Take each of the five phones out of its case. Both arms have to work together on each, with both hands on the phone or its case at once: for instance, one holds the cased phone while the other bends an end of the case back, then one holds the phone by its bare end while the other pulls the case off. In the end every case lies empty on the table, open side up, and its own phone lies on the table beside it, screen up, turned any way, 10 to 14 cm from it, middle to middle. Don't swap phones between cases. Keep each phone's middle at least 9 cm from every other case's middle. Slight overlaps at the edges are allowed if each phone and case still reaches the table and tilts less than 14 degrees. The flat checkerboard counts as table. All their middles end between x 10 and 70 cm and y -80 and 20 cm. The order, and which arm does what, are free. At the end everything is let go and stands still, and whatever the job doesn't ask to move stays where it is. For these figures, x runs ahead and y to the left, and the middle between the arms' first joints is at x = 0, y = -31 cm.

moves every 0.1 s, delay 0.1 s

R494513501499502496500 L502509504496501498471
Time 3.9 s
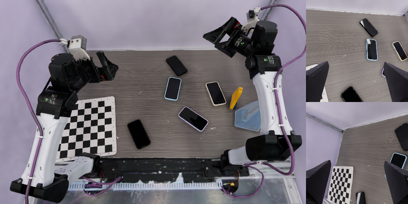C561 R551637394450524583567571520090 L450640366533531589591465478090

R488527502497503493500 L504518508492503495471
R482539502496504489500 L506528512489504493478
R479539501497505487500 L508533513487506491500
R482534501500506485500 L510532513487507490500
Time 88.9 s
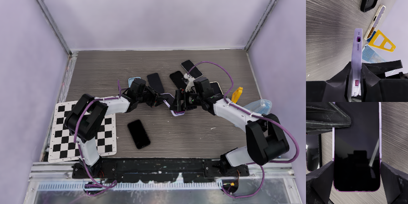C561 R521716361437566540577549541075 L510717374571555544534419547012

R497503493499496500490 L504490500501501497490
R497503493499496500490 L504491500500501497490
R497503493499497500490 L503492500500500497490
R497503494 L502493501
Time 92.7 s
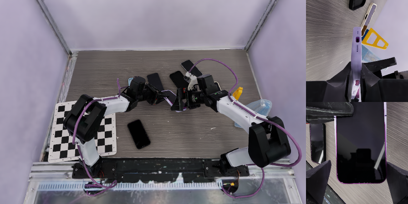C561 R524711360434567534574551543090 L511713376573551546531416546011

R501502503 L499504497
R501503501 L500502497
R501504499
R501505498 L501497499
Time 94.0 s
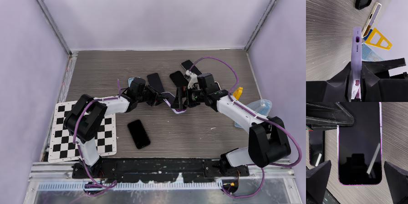C561 R524710362435566537575549545090 L510715375572553544532418547011

R501514496497499502500 L500498501
R500508498 L500498501
R498503500500499503468
R497501500500499503468
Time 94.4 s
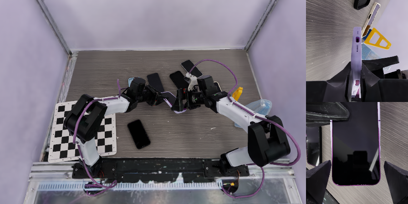C561 R524713361435567536575550543083 L510715375573552544531417546011

R497501499500498502476
R498502499499499501484
R498502499499499501484
R498502499499499501484
R506505498 L507502499
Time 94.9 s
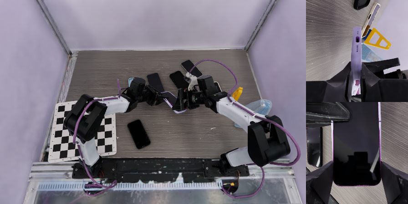C561 R524713361434566536575550544075 L510715375572552545531417546011

R513508496 L515506498
R517514495 L519512498500501499490
R518518495500501499490 L520516498
R515517498 L518515501
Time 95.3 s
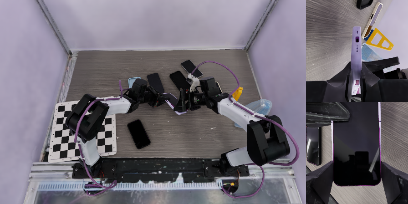C561 R526716360433565534573553543075 L513718374572554544532418547011

R512513501502501498490 L514510503
R508509503503500497490 L510507505502500498490
R506508503503500497490 L508506506
R505510503502500498490 L506507505
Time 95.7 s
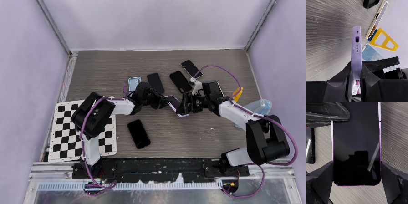C561 R529721359433566535574553542075 L516722373573553543532418547011

R505510502502500498490 L506508504
R504511501 L506509504
R504509501 L506508503
R504507500 L505505503
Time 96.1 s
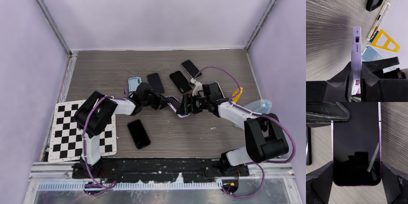C561 R530723359433565536574552543075 L516725374573553543532418547011

R503504500 L505503502
R503503500 L504501502
R503502500 L504501502
R503502500 L504501502
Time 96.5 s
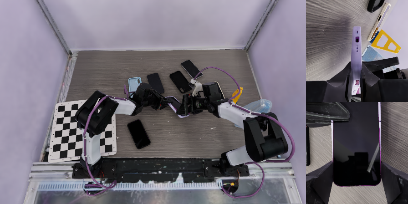C561 R530724359433565536574552543075 L516725374573553543532418546011

R503502499 L504501502
R502502499 L504501501
R502502499 L503501501
R501502498 L502501501
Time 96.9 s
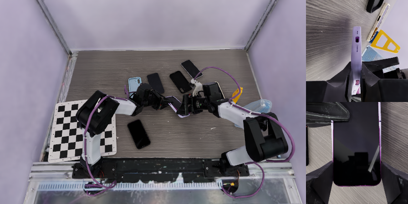C561 R530724360434565537574551543075 L517725374574552544532417546011

R501501499
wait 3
R499493499502502501490 L500489501503502501490
R498485499505504502490 L499480502505504503490
R492475497508506504490 L495468501509506505490
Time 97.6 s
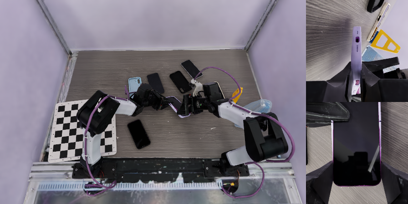C561 R531724360434566537575551543075 L517726374574552543532417546011

R485467497511508506490 L489457501512507507490
R476466497512507508490 L480456501513507508490
R471470499512507508490 L476460500512507508490
R474486499514508510490 L480474500504502503490
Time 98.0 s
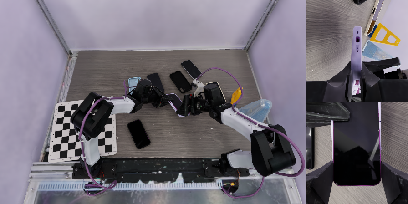C561 R529717358435560547576549542075 L516717374575551542538415536011

R478500497515510511490 L486486499496497498490
R483508496517511512490 L491492499490493494490
R484509497518512512490 L493492500487489491490
R485507500519512512490 L495490501484486488490
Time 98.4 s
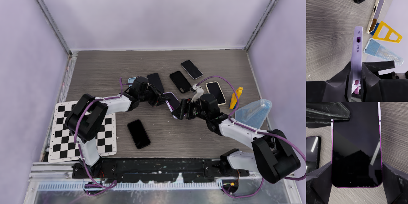C561 R523719356436545562576550542075 L512716373574554540540417538011

R485507501520512512490 L496488502484485487490
R487506502521512512490 L497487504484484486490
R488505503521512511490 L500483504484484484490
R492498503517509508490 L504478503488487484490
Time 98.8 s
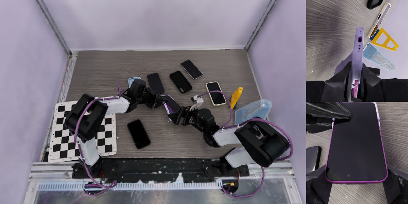C561 R520723356439529574575552542075 L509720373570558541534422553013

R494491503512506505490 L508473503493491485490
R501486502502500499490 L513468502500497487490
R503486501494494494490 L513468502505502490490
R501490499492492494490 L512470500506503492490
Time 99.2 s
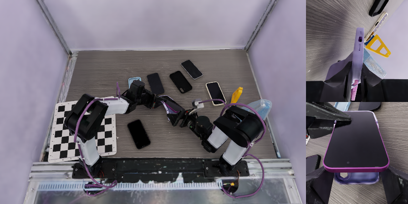C561 R520722357443520580576551541075 L508720373570558543525425561012

R498493498489489493490 L509473500508505495490
R495499496487488492490 L505479498507505498490
R495499496485488492490 L504482497507506500490
R496496496486488493490 L504481497508507500490
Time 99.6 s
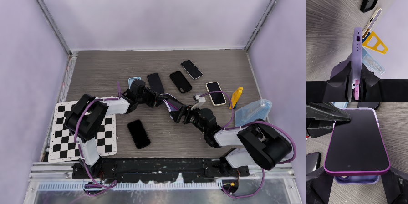C561 R522719358440529575576550541075 L510718374571555544525421556011

R498495496486489493490 L504481498509507501490
R498494496486489494490 L504482497509507501490
R498495494489490496490 L503483496507507501490
R497495494492492498490 L502484497505505500490
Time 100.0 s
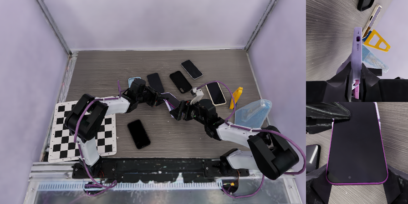C561 R522718358438543565577549541075 L510717375572554544530419550011

R496496494496494500490 L502484497504504499490
R496496495498496500490 L501484497503503498490
R496495497499497500490 L501484498503503498490
R496494497500497501490 L500484499502502498490
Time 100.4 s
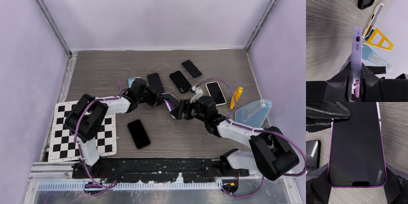C561 R523719358437547562576550541075 L511717374572554543532418548011

R496494498 L500484499502502498490
R497496499 L501486500502501497490
R497498499 L502489500501501497490
R498500499 L503492500501501497490
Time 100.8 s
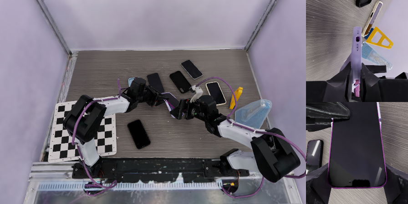C561 R522717357436546561576550542075 L510715374572554543533418547011

R498501499 L503493500501501497490
R499502499 L503494500501501497490
R499502499 L503494500
R499502499 L503494500
R499502499 L503494500
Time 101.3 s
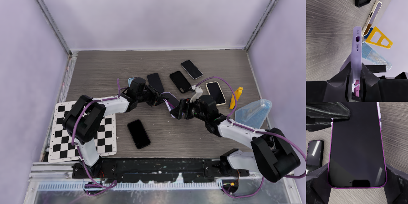C561 R522717357435546561575550542075 L510714374572554543533418547011

R499502499 L503495501
R499502499 L503495501
R499502498 L503495500
R499502498 L503495500
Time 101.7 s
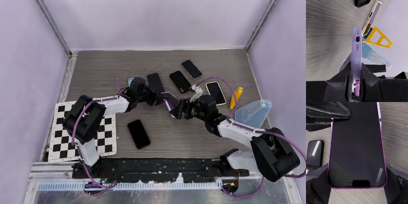C561 R522717358435546561575550543075 L510714374573553543533418547011

R500502498 L503496500
R500502498 L502496500
R500502498 L502497500
R500502498 L501498500
